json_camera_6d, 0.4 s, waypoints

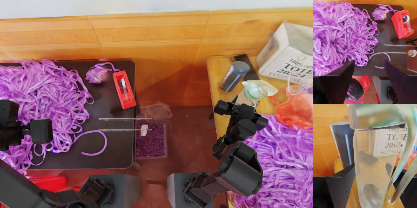R 341 -12 777, 42 -77 48, 90 39 -17, 53. L -361 68 575, 0 -9 100, 100 -5 -1, 56. Camera 815, -1 -36 -93
{"right": {"position": [0.341, -0.012, 0.777], "rotation": [0.060, -0.502, -0.863, 0.904, 0.395, -0.166], "gripper": 0.053}, "left": {"position": [-0.361, 0.068, 0.575], "rotation": [-0.054, -0.995, -0.086, 0.999, -0.053, -0.008], "gripper": 0.056}}

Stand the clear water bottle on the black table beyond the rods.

{"right": {"position": [0.341, -0.016, 0.766], "rotation": [0.061, -0.503, -0.862, 0.904, 0.395, -0.166], "gripper": 0.039}, "left": {"position": [-0.361, 0.068, 0.575], "rotation": [-0.054, -0.995, -0.087, 0.999, -0.053, -0.007], "gripper": 0.057}}
